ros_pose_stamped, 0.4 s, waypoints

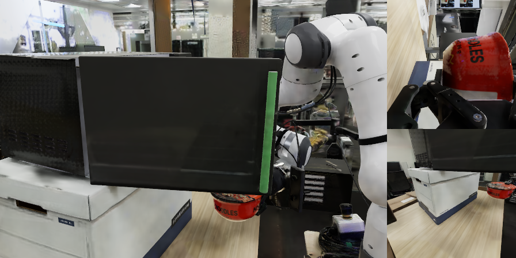R 319 -109 181, 43 90 1, 0 -1 100, 78. Camera 276 673 589, 23 -94 -26, -97 -24 0
pose: {position: {x: 0.3185, y: -0.1089, z: 0.1812}, orientation: {x: 0.155, y: 0.685, z: 0.695, w: 0.154}}
gripper: {position: 0.0785}

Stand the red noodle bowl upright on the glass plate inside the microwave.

pose: {position: {x: 0.3845, y: -0.0756, z: 0.3425}, orientation: {x: 0.197, y: 0.676, z: 0.681, w: 0.199}}
gripper: {position: 0.0786}
